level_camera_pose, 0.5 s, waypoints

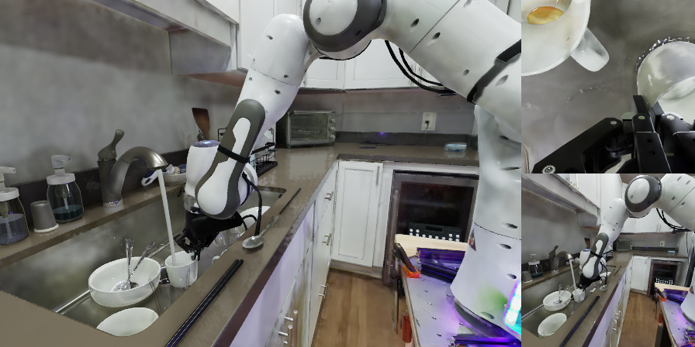R -189 410 703, -17 97 16, -78 -3 -63, 6. Camera 278, 0 23 97, 100 0 0
R453603426483597516422497437006

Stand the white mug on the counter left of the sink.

R454592425484597516422497437000
